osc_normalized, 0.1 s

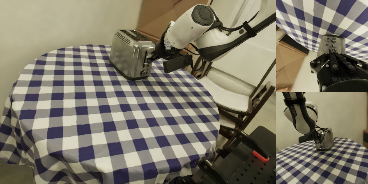R 670 -124 119, 62 -18 -77, 5 98 -19, 0. Camera 177 417 426, 57 -60 -56, -60 -77 22

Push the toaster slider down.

[0.001, 0.000, -0.018, 0.000, 0.000, 0.000, 1.00]
